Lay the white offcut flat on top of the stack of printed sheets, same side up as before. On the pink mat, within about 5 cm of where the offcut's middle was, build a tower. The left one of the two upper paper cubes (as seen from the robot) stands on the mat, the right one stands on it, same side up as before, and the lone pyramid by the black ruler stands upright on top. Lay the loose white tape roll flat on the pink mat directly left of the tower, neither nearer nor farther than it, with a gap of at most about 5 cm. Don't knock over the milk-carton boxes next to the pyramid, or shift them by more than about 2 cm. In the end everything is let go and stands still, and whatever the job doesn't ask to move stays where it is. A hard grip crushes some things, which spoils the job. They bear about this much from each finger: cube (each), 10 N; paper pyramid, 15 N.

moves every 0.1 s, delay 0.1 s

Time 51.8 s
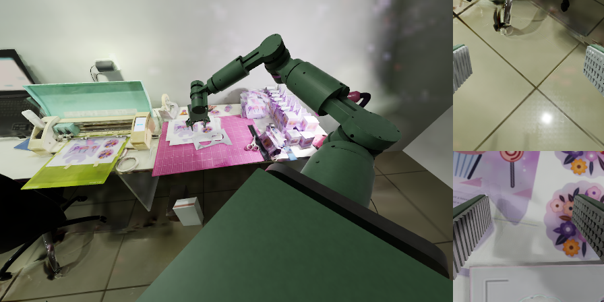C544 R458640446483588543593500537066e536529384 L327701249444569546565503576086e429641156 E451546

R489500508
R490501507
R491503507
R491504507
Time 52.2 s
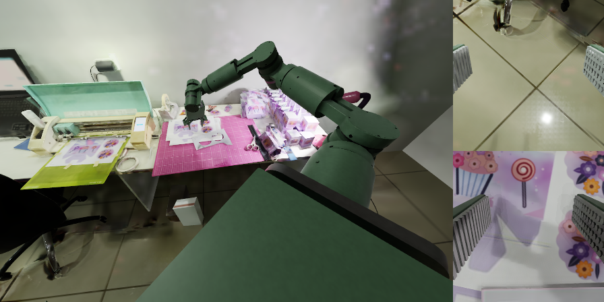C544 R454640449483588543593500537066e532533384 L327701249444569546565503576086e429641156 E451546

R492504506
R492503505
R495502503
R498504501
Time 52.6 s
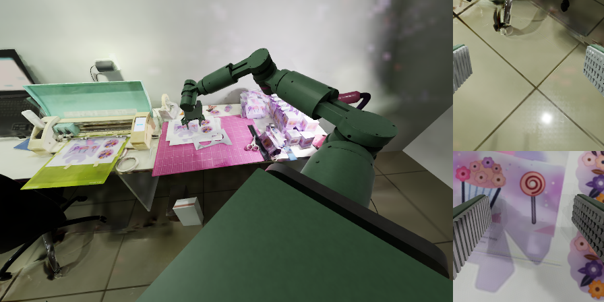C544 R451641451483588543593500537066e529536383 L327701249444569546565503576086e429641156 E451546

R499506501
R502504498
R504501496
R504500496
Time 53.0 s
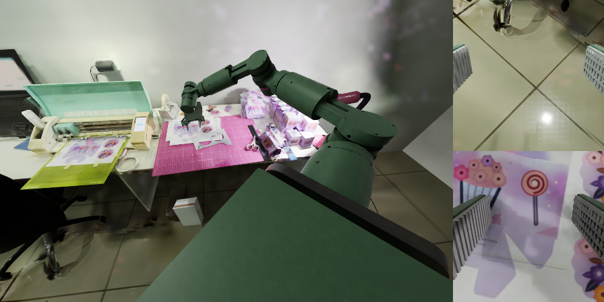C544 R451643451483588543593500537066e529537384 L327701249444569546565503576086e429641156 E451546

R504500496
R504500496
R503500497
R503500498
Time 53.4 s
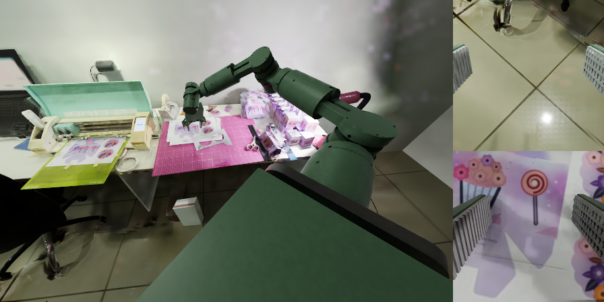C544 R452643449483588543593500537066e530535384 L327701249444569546565503576086e429641156 E451546

R503500498
R502500498
R502500498
R502500498
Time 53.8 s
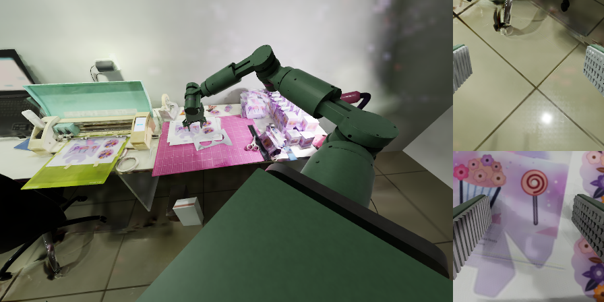C544 R453643448483588543593500537066e531534384 L327701249444569546565503576086e429641156 E451546

R502500498
R502500498
R502500498
hold
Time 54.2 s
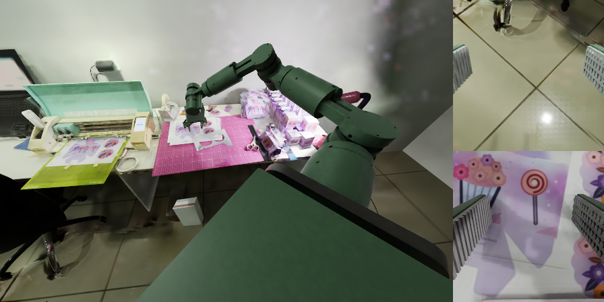C544 R454643447483588543593500537066e532533384 L327701249444569546565503576086e429641156 E451546

R501500499
R502500498
R502500498
R502500499
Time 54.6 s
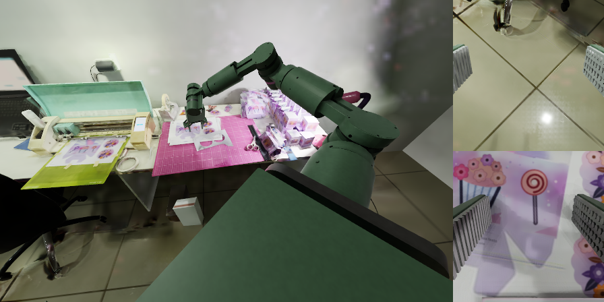C544 R455643447483588543593500537066e532533384 L327701249444569546565503576086e429641156 E451546

R502500499
R502500498
hold
hold
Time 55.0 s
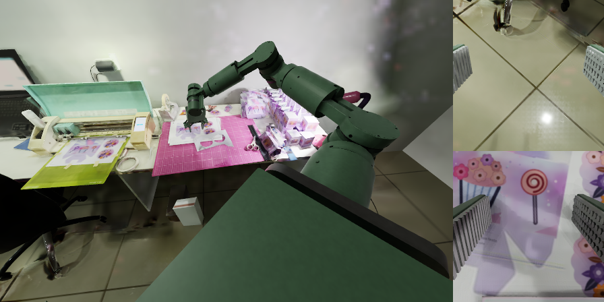C544 R455643446483588543593500537066e533532384 L327701249444569546565503576086e429641156 E451546

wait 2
R503500498
R506500495
R507500494
R507500495
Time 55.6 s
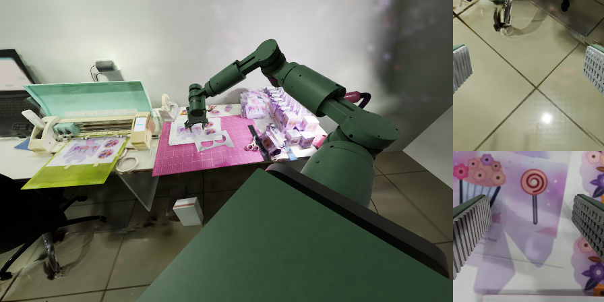C544 R457643445483588543593500537066e535530384 L327701249444569546565503576086e429641156 E451546

R507500495
R507500494
R507500494
R507500495
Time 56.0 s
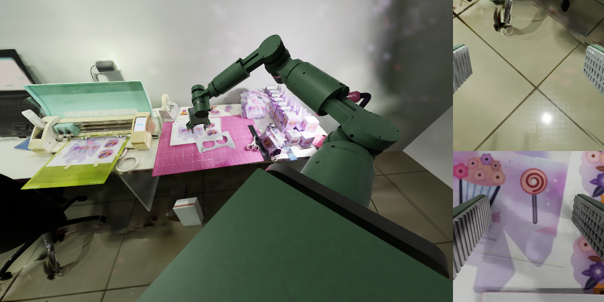C544 R460643442483588543593500537066e537528384 L327701249444569546565503576086e429641156 E451546

R508496495
R509492494500499500500
R509490494
R509490495
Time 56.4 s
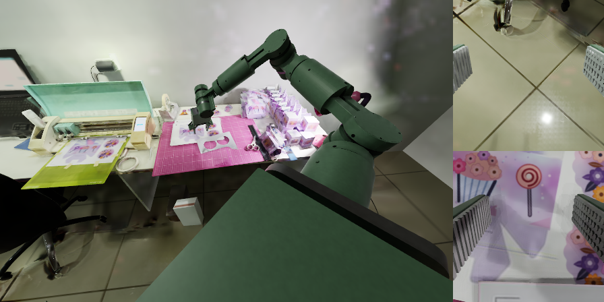C544 R464641440483589543593500538066e540525384 L327701249444569546565503576086e429641156 E451546

R508491495500499500500
R509494494
R511496493
R512497493500499501500
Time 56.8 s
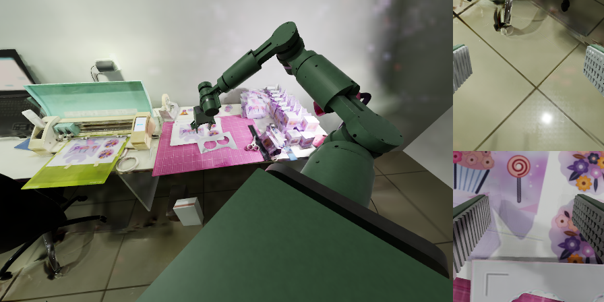C544 R468638437482589543592499539066e546521384 L327701249444569546565503576086e429641156 E451546

R511498494
R510498494
R509498494500499500500
R508498495
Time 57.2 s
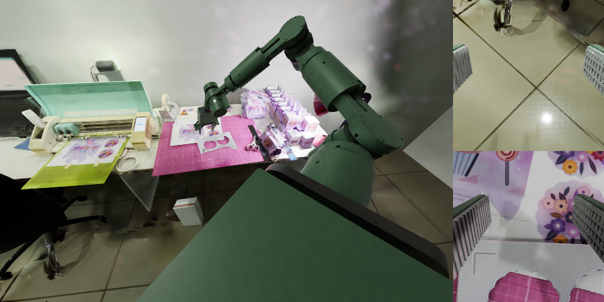C544 R472637434481589543592500540066e550518384 L327701249444569546565503576086e429641156 E451546

R507498496
R506498496
R506499496
R506499497
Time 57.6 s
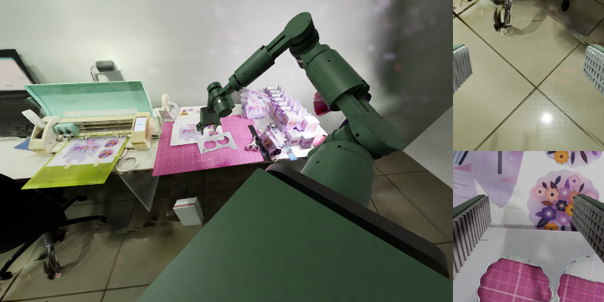C544 R476637432481589542591500541066e553517384 L327701249444569546565503576086e429641156 E451546

R505499497500499500500
R504499497
R504499498
R503499498
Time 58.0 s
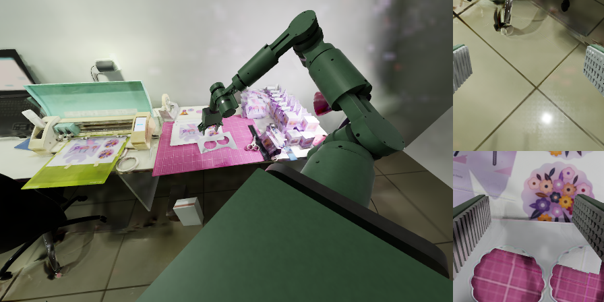C544 R478637431481589542591500541066e555516384 L327701249444569546565503576086e429641156 E451546

R503499498
R503499498
R502499498
R502499499
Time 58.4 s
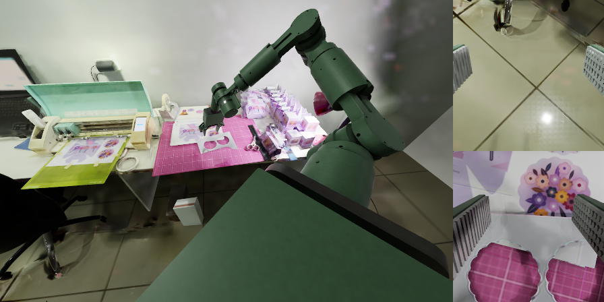C544 R479637430481589542591500541066e556515384 L327701249444569546565503576086e429641156 E451546

R502499499
R502499499
R501499499
R501499499
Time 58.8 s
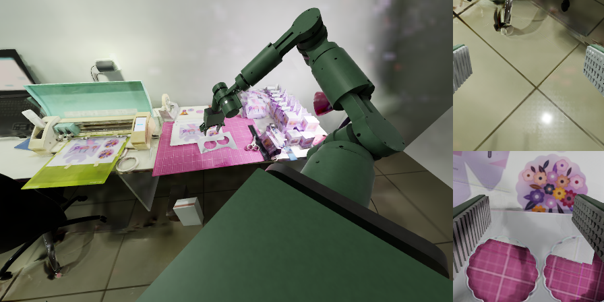C544 R480636429481589542591500541066e557515384 L327701249444569546565503576086e429641156 E451546

R502499499
R502500499500499500500
R502500499
R502499499
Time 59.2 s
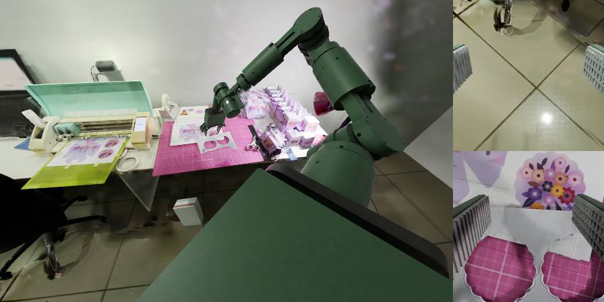C544 R481636429481589542591500542066e558515384 L327701249444569546565503576086e429641156 E451546

R501499499
R501499499
R501499499
hold
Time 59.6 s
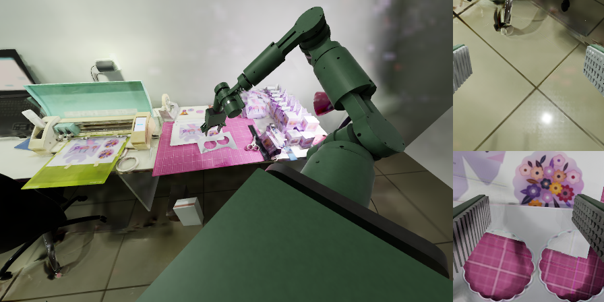C544 R481636428480589542591500542066e559515383 L327701249444569546565503576086e429641156 E451546

hold
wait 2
R502504496
R504508492
R505509491500501500500
